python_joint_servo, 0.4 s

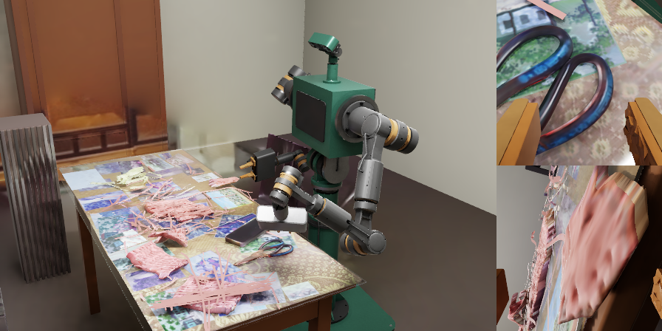R joints 42 -126 91 110 -70 30 -70, 246 -307 34, 98 10 -15, -11 -29 -95, 47. L joints -114 -63 97 -107 -90 121 70, 351 378 100, -35 -63 -70, -87 49 0, 27. Camera 942 1679 832, -32 -88 -34, -94 34 0
right.servo_j([0.737, -2.203, 1.592, 1.914, -1.223, 0.518, -1.219])
right.gripper.move(0.047)
left.servo_j([-1.989, -1.105, 1.699, -1.871, -1.569, 2.119, 1.215])
left.gripper.move(0.027)

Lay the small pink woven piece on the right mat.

right.servo_j([0.831, -2.155, 1.648, 1.758, -0.994, 0.651, -1.161])
right.gripper.move(0.045)
